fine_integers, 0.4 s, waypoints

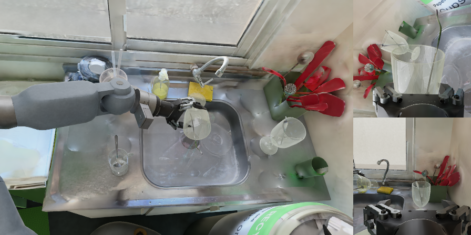R 303 -453 273, 89 37 -27, 38 -92 1, 103. L 538 -48 136, 29 -87 -41, -50 23 -84, 85. Camera 142 59 863, 45 -4 -89, 26 -95 18
30343,-45305,27275,-22888,-4623,-17356,10320,53764,-4773,13564,9292,-24272,16774,8475

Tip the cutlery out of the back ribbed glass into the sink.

30343,-45305,27275,-22888,-4623,-17356,10320,55267,-7116,10190,7246,-25919,17278,6540
